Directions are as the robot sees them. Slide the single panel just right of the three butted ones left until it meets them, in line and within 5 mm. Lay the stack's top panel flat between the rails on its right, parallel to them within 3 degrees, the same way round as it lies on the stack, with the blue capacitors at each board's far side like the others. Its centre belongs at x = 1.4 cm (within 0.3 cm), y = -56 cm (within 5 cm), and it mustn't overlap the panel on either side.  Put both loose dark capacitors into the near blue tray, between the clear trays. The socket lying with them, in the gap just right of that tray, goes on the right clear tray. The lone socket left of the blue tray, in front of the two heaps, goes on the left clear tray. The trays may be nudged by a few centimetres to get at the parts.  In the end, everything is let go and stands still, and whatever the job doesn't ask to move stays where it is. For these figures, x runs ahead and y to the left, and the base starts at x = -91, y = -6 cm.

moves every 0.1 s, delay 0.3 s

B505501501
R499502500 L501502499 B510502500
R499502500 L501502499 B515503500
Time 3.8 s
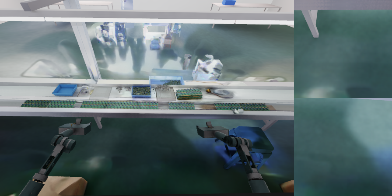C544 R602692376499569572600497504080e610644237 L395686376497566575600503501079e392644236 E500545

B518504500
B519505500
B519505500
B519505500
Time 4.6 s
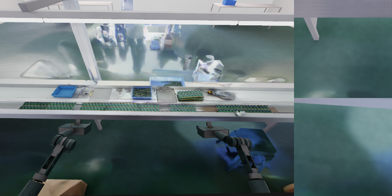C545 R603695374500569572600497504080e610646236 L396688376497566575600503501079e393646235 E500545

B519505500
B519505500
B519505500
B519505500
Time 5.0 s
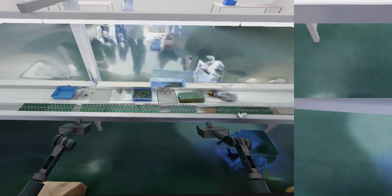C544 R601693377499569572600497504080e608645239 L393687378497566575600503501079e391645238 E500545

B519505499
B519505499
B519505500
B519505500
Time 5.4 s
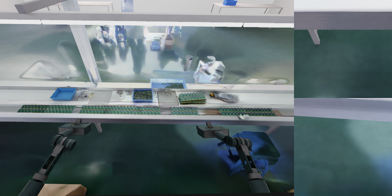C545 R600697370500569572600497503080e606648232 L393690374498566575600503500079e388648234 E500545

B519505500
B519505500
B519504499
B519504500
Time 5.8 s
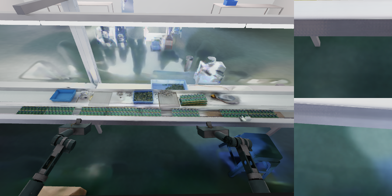C545 R598695374500569572600497503080e605646235 L391688376498566575600503500079e388646236 E500545

B519505500
B519505499
B519505499
B519505499
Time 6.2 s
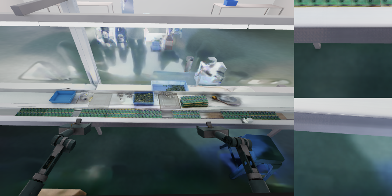C545 R599693372500569572600497503080e605644233 L392686375498566575600503500079e387644234 E500545

B518505500
B518505500
B518505500
B519505499
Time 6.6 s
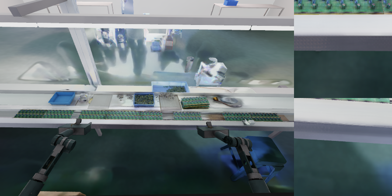C545 R601693374500569572600497504080e608644236 L393686376497566575600503501079e390644236 E500545

B519505499
B519505500
B519505500
B519505499
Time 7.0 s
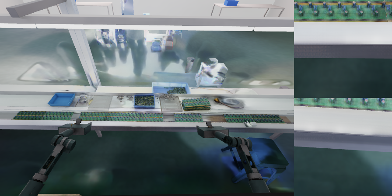C544 R600697375499569572600497504080e608648236 L393690376497566575600503501079e390648235 E500545

B519505499
B519505500
B519504500
B519504499
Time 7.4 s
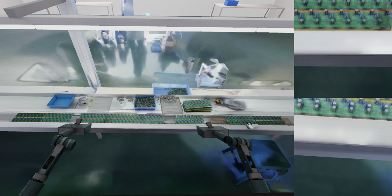C544 R602691379499569572600497504080e610643240 L395685380497566575600503501079e392643240 E500545

B519504499
B519505500
B519505500
B519505500
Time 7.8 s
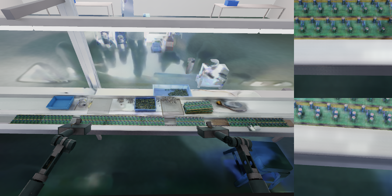C544 R599693378499569572600497504080e607644240 L392686379497566575600503501079e389644239 E500545

B519505499
B519505499
B519505500
B518505500
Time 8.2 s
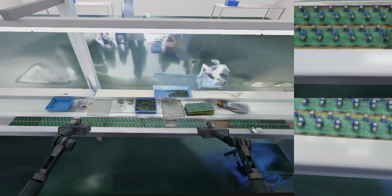C544 R603696378500569572600497503080e610647240 L396689381497566575600503501079e392647240 E500545

B518505500
B518505499
B519505499
B519505499
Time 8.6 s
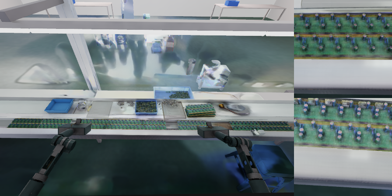C544 R600691378499569572600497504080e607643239 L393685379497566575600503501079e390643238 E500545

B519505500
B519505500
B519505499
B519505499
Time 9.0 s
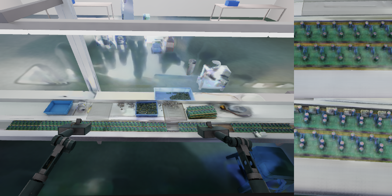C544 R602695374499569572600497504080e610647236 L395689374497566575600503502079e392647234 E500545

B519505500
B519505500
B519505500
B519504499
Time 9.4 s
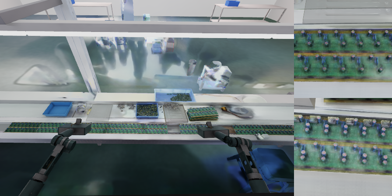C544 R602695378499569572600497504080e610646239 L395688378497566575600503502079e393646237 E500545

B519504499
B519504500
B519505500
B518505499
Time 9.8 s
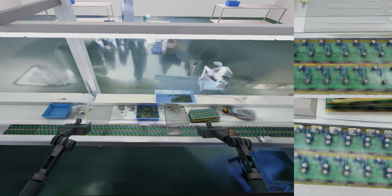C544 R600692377500569572600497504080e607644238 L393686378497566575600503501079e390644238 E500545

B518505499
B518505500
B519505500
B519505500
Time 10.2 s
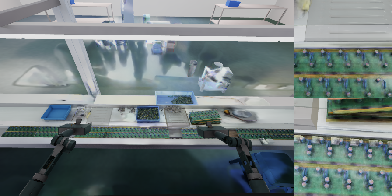C544 R600695375500569572600497503080e606646236 L393688378498566575600503500079e389646237 E500545

B519505499
B519505499
B519505500
B519505500
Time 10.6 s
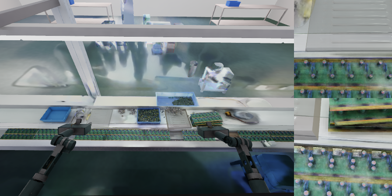C544 R602693376499569572600497504080e610645238 L395687377497566575600503501079e392645236 E500545

B519505500
B519505499
B519505499
B519505500
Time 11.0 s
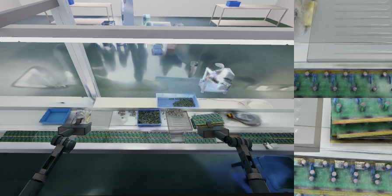C545 R599698372499569572600497504080e606649234 L392692373497566575600503501079e389650233 E500545

B519505500
B519505500
B519505499
B518505499
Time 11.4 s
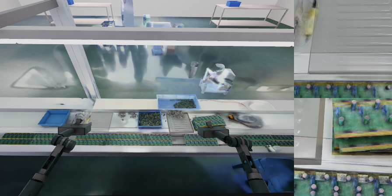C544 R604695375499569572600497504080e612646236 L397689375497566575600503501079e394647235 E500545

B518505499
B518504500
B519504500
B519504499
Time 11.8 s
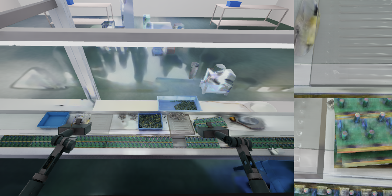C544 R598694376499569572600497504080e605645238 L391687377497566575600503501079e388645237 E500545

B519505499
B519505500
B519505500
B519505500
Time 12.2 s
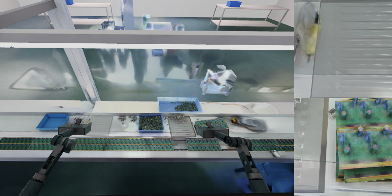C544 R596691376499569572600497504080e603643237 L389685377497566575600503501079e386643236 E500545

B519505500
B519505499
B519505499
B519505499
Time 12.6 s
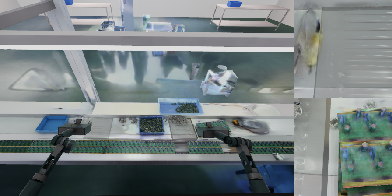C544 R598693378500569572600497504080e605645239 L391687380497566575600503501079e387645239 E500545

B519505500
B519505500
B519505500
B519505499
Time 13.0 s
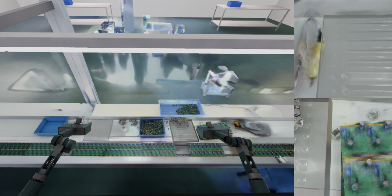C544 R602694373500569572600497504080e609645234 L394687374497566575600503501079e391645234 E500545

B519505499
B518505500
B518505500
B518505500
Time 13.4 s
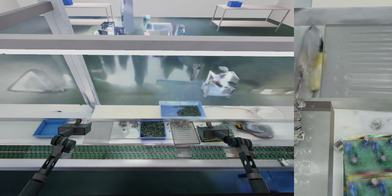C544 R603693375500569572600497504080e610644236 L396686376497566575600503501079e393644236 E500545

B519505499
B519505499
B519505500
B519505500
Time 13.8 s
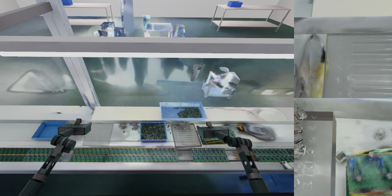C545 R599694371499569572600497504080e606645233 L392688373497566575600503501079e389645232 E500545

B519505499
B519504499
B519504500
B519505500
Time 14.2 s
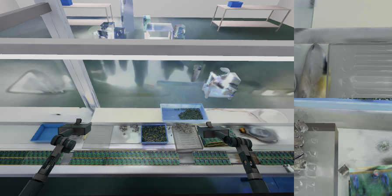C545 R605693377499569572600497504080e613644238 L397687377497566575600503502079e395645236 E500545

B519505499
B519505500
B519505500
B519505499
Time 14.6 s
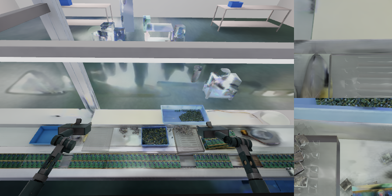C545 R606698369500569572600497503080e612649230 L399691372498566575600503500079e395649232 E500545

B519505499
B519505499
B519505500
B518505500
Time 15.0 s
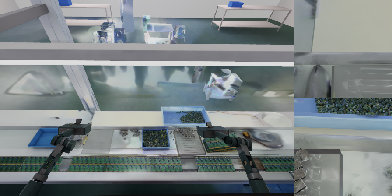C545 R600695375500569572600497504080e607646237 L392688377497566575600503501079e389646237 E500545

B518505500
B518505499
B519505499
B519505500
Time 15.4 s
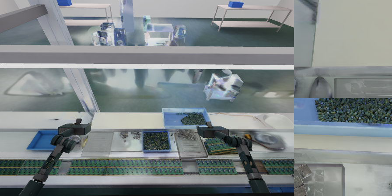C545 R598695372501569572600497502080e603646233 L391689376498566575600503499079e386647236 E500545

B519505500
B519505499
B514503500
B509502500
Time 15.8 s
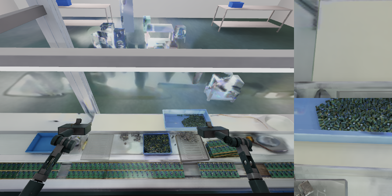C544 R602694377500569572600497503080e609645238 L395687379498566575600503500079e391645239 E500545

hold
hold
hold
hold
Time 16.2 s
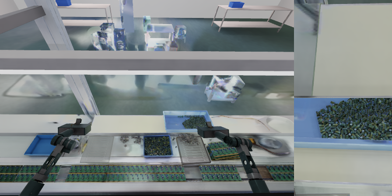C544 R600694375500569572600497504080e607646236 L393688377497566575600503501079e389646236 E500545

R507504493498501500500e503500497
R527515474491502500500e514498489
R550524450484503500500e527495481
R566525431480504500500e538491473
R570518420477504501500e544486470
R565507416476502500500e546482471
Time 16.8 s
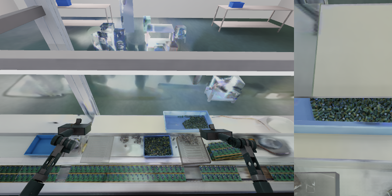C544 R607699367500576565600498502080e611645233 L392688376497566575600503501079e389646236 E500545

R555493422479500500500e544479474
R543486431481499500500e539479478
R530484448485498500500e531482486
R518489471492498499500e518488492
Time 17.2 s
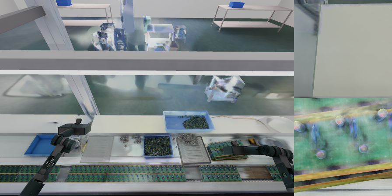C544 R634704333501594535600500499080e628639222 L393688377497566575600503501079e389646236 E500545

R508495490e507496497
R502499498
hold
hold
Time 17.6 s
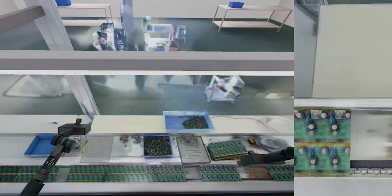C544 R645699315500598518600500501080e640633217 L393688377497566575600503501079e389646236 E500545

hold
R505505499499501500500e500501503
R516518498496501500500e498503510
R528532496493501500500e497506517
R532538493492501500500e496507521
R529540490491501500500e496506522
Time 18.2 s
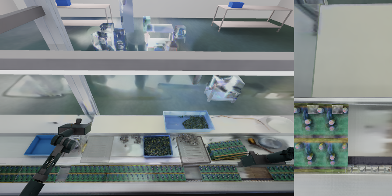C544 R648703313501599515600499501080e640633218 L393688377497566575600503501079e389646236 E500545

R521535489491500501500e497505520
R511522492494500501500e498503513
R503508498e499501505
R501502500
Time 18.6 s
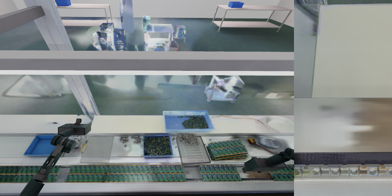C544 R661719309501600501600499500080e638635225 L393688376497566575600503501079e389646236 E500545

hold
hold
hold
R499505500
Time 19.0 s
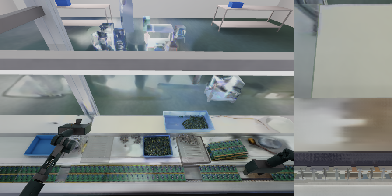C544 R662721309501600500600499500080e638635228 L393688376497566575600503501079e389646236 E500545

R499510500
R496511500
R495510501
R491506500
R488502500
R487501500
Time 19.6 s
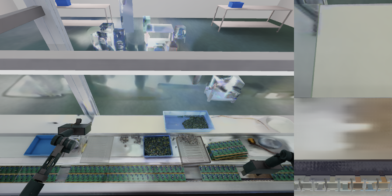C544 R661725309501600500600499500080e637636228 L393688376497566575600503501079e389646236 E500545

R488500500
R488500500
R488501500
R487501500
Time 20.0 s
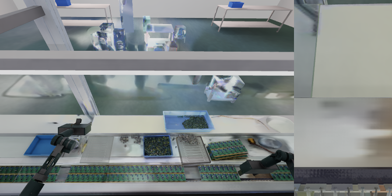C544 R656726310501600500600499500080e635637228 L393688376497566575600503501079e389646236 E500545

R487500500
R488500500
R487500500
R487500500
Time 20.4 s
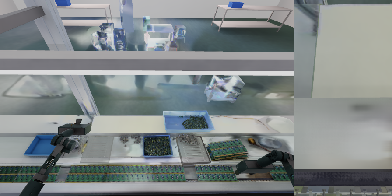C544 R651726310501600500600499500080e633638227 L393688376497566575600503501079e389646236 E500545

R488500500
R487501500
R487501500
R487500500
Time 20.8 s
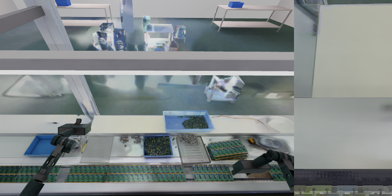C544 R645726310501600500600499500080e630639226 L393688376497566575600503501079e389646236 E500545

R488500500
R487500500
R487500500
R489500500
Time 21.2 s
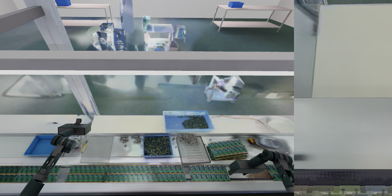C544 R641726310501600500600499500080e628640226 L393688376497566575600503501079e389646236 E500545

R491500500
R491500500
R492500500
R498496500
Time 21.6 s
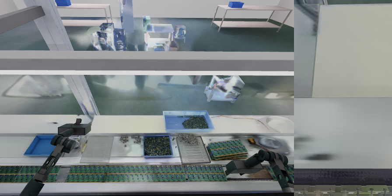C544 R635726310501600500600499500080e626640225 L393688376497566575600503501079e389646236 E500545

R504492500
R505490501
R505489502
R503489503
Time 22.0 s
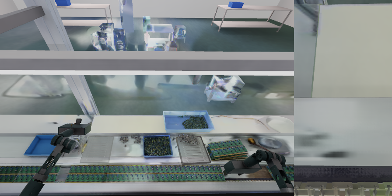C544 R633725310500600500600500501080e626640225 L393688376497566575600503501079e389646236 E500545

R502488503
R502488503
R503489503
R503489503
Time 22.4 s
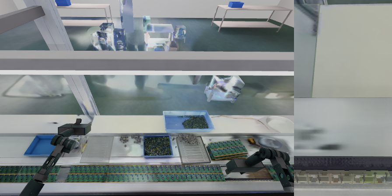C544 R635720310500600500600500501080e627640225 L393688376497566575600503501079e389646236 E500545

R502488503
R502488503
R502488503
R502488503
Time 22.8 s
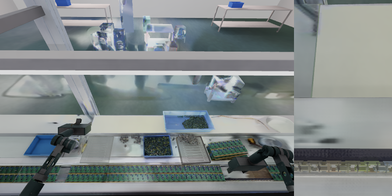C544 R635716310500600499600500501080e629639226 L393688376497566575600503501079e389646236 E500545

R502489503
R502489504
R503488504
R502488503
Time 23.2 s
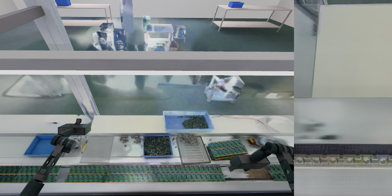C544 R636710311500600499600500501080e630639227 L393688376497566575600503501079e389646236 E500545

R502488503
R502494502
R501499501
hold
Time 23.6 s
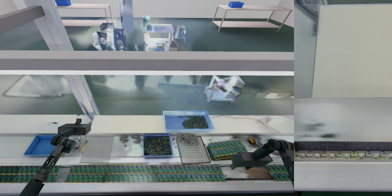C544 R637705313500600499600500501080e631639228 L393688376497566575600503501079e389646236 E500545

hold
R501501509501499501500e500501507
R504503530501498501500e499502528
R506503553500496501500e498501553
R506499568500494500500e497496568
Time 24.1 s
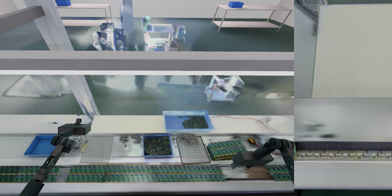C544 R637704314500600500600500501080e632638231 L393688377497566575600503501079e389646236 E500545

R504493572501493500500e497490571
R503489561501494500500e498486560
R502490540500496499500e499488540
R500495516e499495516
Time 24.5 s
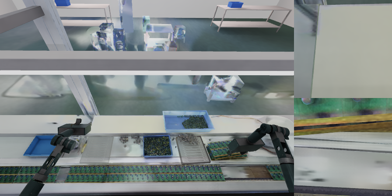C544 R640705340500600500600500509080e631637252 L392688376497566575600503501079e389646236 E500545

R499497505
hold
hold
hold
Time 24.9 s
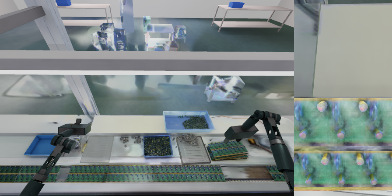C544 R641702351501600501599499512080e630634265 L392688376497566575600503501079e389646236 E500545

R500505498
R500509497
R499511497500501501500
R499511497
R499510497
R499509498
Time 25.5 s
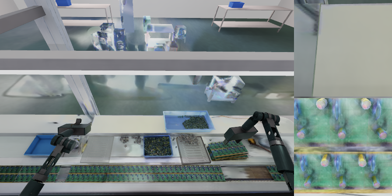C544 R641704350501600501599499512080e630634265 L392688376497566575600503501079e389646236 E500545

R499509499
R500509499
R500510499
R500510499
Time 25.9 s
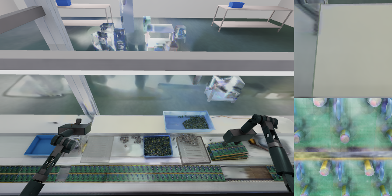C544 R640708349500600501599500511080e629635264 L392688376497566575600503501079e389646236 E500545

R500505500500500500475
R500501500500500500475
R499500500500500500489
R500500500500500500490
